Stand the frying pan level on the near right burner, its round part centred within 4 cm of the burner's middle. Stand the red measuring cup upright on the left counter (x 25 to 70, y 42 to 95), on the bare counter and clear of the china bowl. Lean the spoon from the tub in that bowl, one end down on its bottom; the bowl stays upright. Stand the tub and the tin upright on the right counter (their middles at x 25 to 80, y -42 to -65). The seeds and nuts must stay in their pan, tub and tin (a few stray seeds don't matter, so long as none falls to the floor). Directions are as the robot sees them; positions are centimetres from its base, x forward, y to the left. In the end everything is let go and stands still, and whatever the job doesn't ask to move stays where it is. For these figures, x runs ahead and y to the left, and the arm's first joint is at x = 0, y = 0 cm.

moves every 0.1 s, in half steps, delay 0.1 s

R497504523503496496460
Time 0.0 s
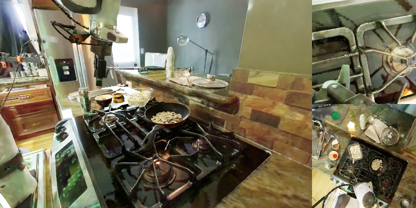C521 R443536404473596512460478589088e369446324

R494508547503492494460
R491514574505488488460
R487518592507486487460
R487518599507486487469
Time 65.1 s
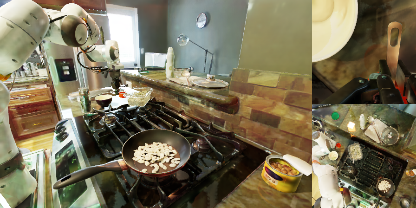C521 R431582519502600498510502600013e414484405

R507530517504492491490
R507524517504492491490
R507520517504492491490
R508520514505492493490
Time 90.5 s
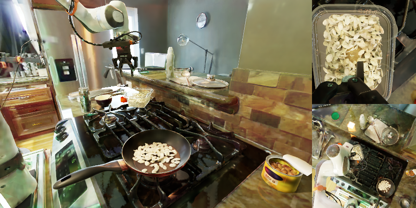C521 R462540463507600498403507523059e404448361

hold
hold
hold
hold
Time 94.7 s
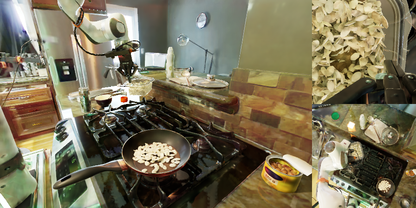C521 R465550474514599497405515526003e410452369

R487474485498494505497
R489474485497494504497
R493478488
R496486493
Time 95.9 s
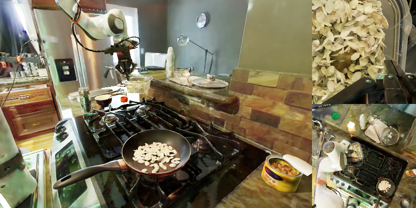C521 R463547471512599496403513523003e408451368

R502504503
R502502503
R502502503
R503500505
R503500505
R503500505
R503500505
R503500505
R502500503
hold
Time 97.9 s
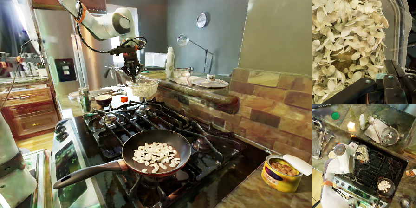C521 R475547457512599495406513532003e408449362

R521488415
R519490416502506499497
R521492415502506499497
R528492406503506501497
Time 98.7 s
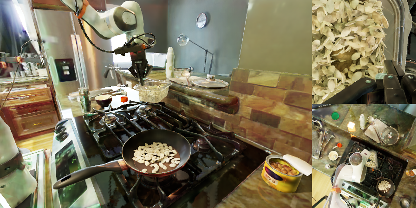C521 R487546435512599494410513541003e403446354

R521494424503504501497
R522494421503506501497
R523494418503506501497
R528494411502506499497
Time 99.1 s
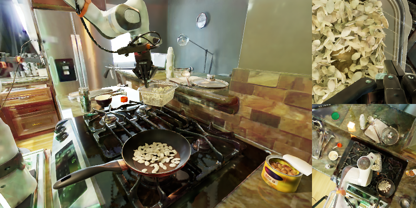C521 R494546425511599493412513546003e403445352

R521494426
R522496425503504501497
R523496423503506501497
R528496415503508501497
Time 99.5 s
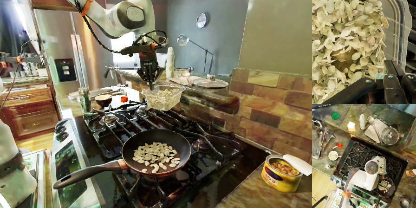C521 R500546414511599492414513549003e402445350

R520496429503506501497
R522494428503504501497
R522494425504504500497
R527494418503506498497
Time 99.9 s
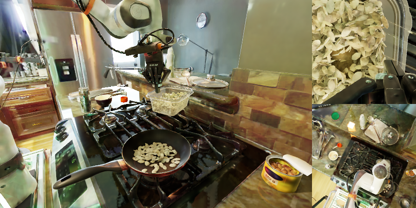C521 R506546403510599492417513554003e403445348

R521496431
R522496428503506501497
R523496427503506501497
R530496419503506501497
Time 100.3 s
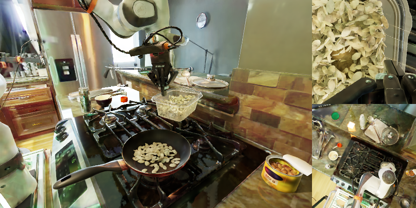C521 R512546392510599491420513558003e404445346

R523496434
R527496434503504501497
R532498434503506501497
R539498427503508501497
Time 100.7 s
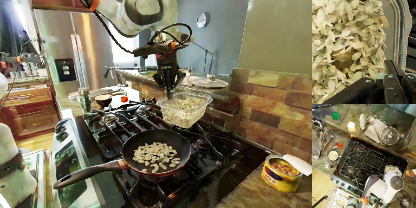C521 R517546381510599491422513562003e404445345

R536498441
R541500438503504501497
R545502438503506501497
R550502430503506501497
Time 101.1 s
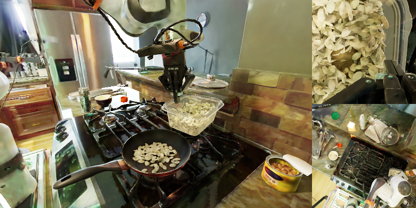C521 R522546371510599491426514565003e406445344

R541502442
R543502442503504501497
R545500438503506501497
R550500430503508501497
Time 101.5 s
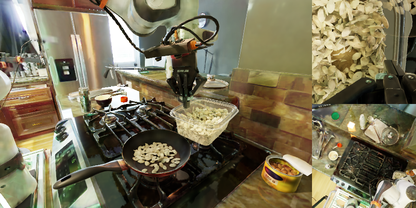C521 R528546360510599490429514569003e410446343

R544500443
R546502440501506502497
R547502437501506502497
R552500429502506503497
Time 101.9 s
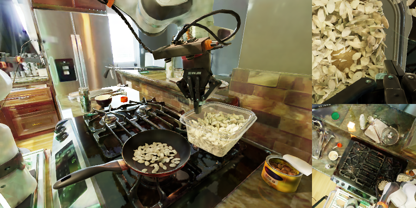C521 R534546350510599490432514572003e414447343

R543500442
R543504437502506503497
R543506434502506503497
R547508428502508503497
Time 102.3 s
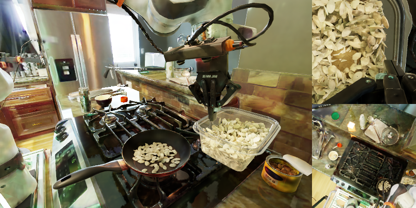C521 R541547340510599489436514575003e420449342

R538506442502506503497
R538524444502506503497
R535538448503506505497
R539552443502508503497
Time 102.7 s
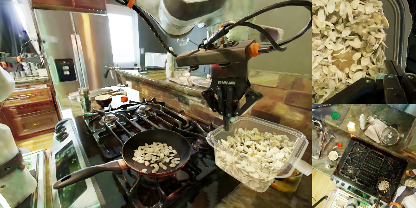C521 R546550330509599489440514579003e426452341

R535544455502506503497
R535554460
R533564465503504501497
R527554475
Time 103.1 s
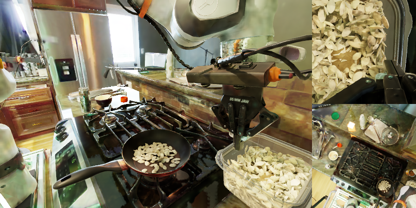C521 R550558323507599489443513581003e432456341

R522560478
R519562485
R515546489
R510546494
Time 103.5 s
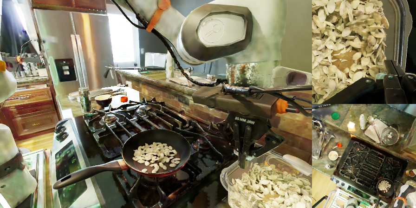C521 R552568321506599489444513582003e437459341

R507542496
R505540497
R503534498
R502530499
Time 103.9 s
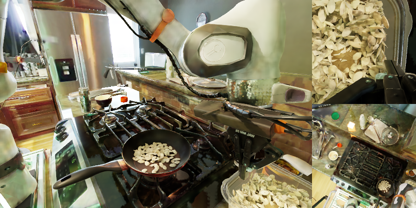C521 R553575320506599489444513582003e440462341

R499524498
R497520499
R497520499
R497520499
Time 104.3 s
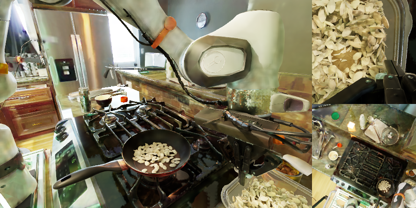C521 R554578320506599489444513582003e442463341

R496520500
R496518500
R494512501
R494506501
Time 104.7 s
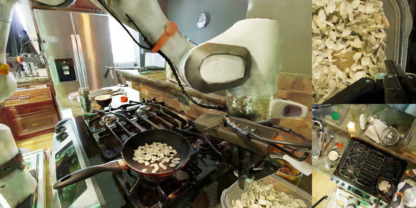C521 R554581320507599489444513582003e443464341

R494504501
R494504501
R494504501
R492504502
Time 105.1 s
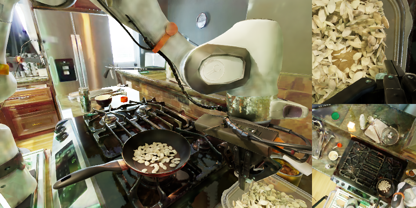C521 R554581320507599489444513582003e443464341

R492502502
R492502502
R492502502
R492500502
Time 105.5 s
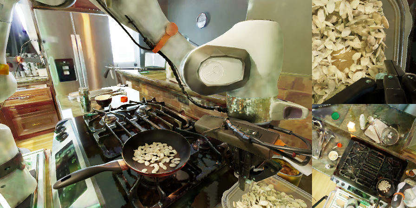C521 R554581320507599490443513581002e443464341

R492500502
R494500501
R494500501
R497500502
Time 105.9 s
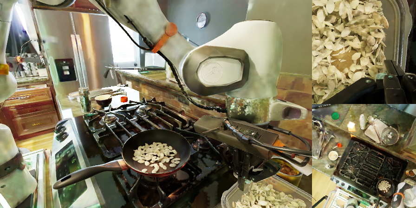C521 R553581320507599490443512581003e443464341

R497500502
hold
R498498501498502501529
R498498501498502501529
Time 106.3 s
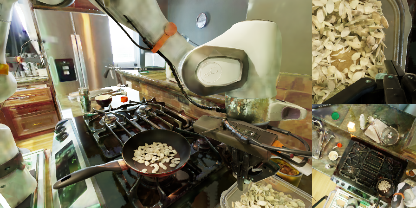C521 R553581320507599490443512581004e443464341

R500498500498502501527
R503496501499502498518
R504494500499502498510
R504494500
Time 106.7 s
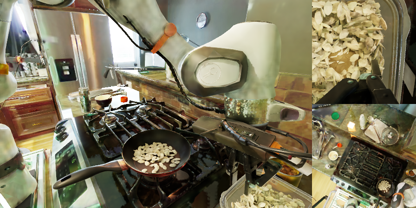C521 R553582320507599490443512581031e443464341

R504496500
hold
hold
hold
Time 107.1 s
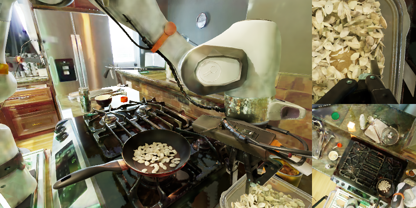C521 R553581320507599490444512582031e443463341

hold
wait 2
R500478500
R499456503
R492420507
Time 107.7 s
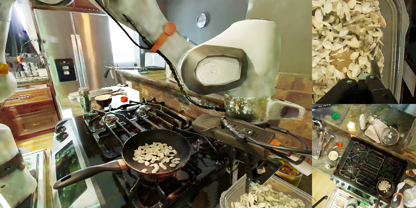C521 R553580321508599490444513582031e441462341

R483394510
R464374513
R447364516
R433368519
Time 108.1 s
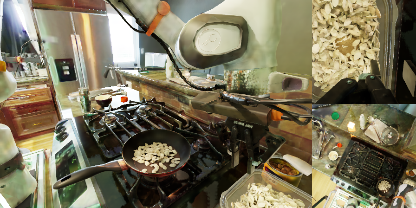C521 R552563323509599490444513582031e434457341

R422376521
R426404516
R435426511
R453462506
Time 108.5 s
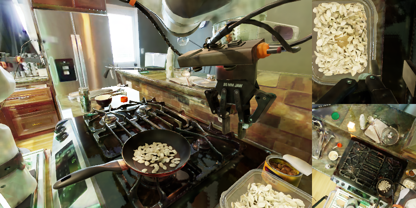C521 R544545326509599490444513582031e423451340

R469486502
R480502497
R486508496
R489506497
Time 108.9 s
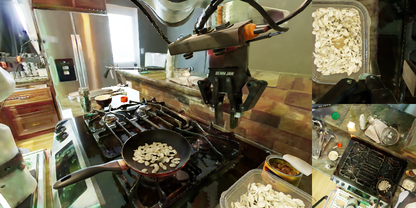C521 R541543326509599490444513582031e419449340

R492504498
R492502498
R495500498
hold
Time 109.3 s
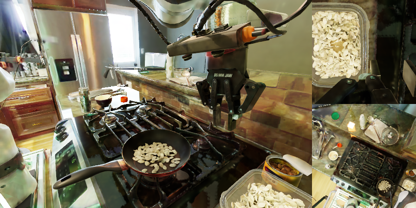C521 R540544326507599490444513582031e419449340

hold
hold
hold
hold
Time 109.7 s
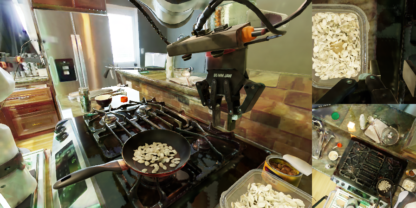C521 R540544326507599490444513582031e419449340

hold
hold
hold
hold
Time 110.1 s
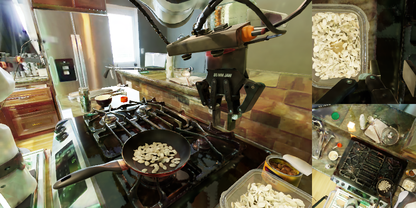C521 R540543326507599490444513582031e419449340

hold
hold
hold
hold
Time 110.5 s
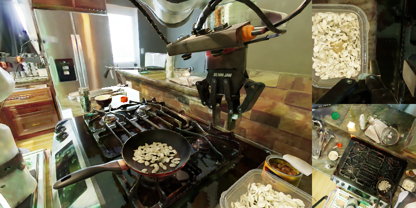C521 R540543326507599490444513582031e419449340

done
